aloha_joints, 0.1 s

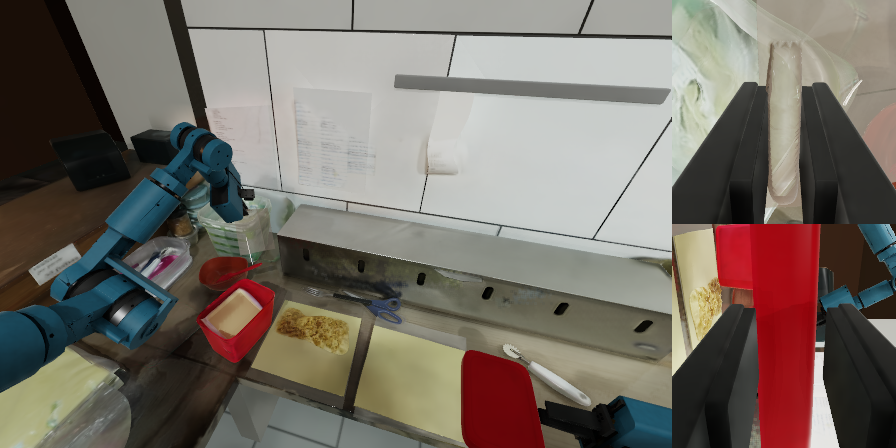R joints 108 -13 12 103 14 56 112, 267 -357 158, 28 96 0, -1 0 100, 19. L joints -150 -95 122 -68 -16 94 46, 748 264 241, 49 -8 -87, -86 -20 -47, 8. Torso joints 317. Base. Camera 58 1 689, 81 0 -58, 0 -100 1
[-2.616, -1.659, 2.138, -1.182, -0.275, 1.638, 0.800, 0.11, 1.877, -0.232, 0.212, 1.805, 0.241, 0.985, 1.951, 0.26, 0.317, 0.000, 0.000, 0.000]

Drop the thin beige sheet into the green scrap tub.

[-2.657, -1.626, 2.020, -1.108, -0.267, 1.466, 0.698, 0.00, 1.877, -0.232, 0.212, 1.805, 0.241, 0.985, 1.951, 0.09, 0.317, 0.000, 0.000, 0.000]
